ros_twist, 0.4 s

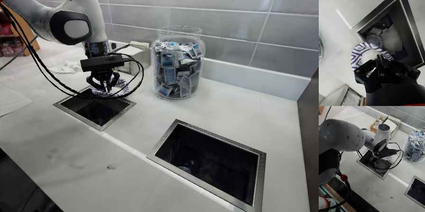R 572 -66 19, -2 -2 -100, -85 53 0, 8. Camera 245 -575 381, 64 46 -61, 58 -82 -1

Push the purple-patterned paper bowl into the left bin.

twist: {linear: {x: -0.103, y: -0.041, z: 0.000}, angular: {x: 0.00, y: 0.00, z: 0.00}}
gripper: {position: 0.008}
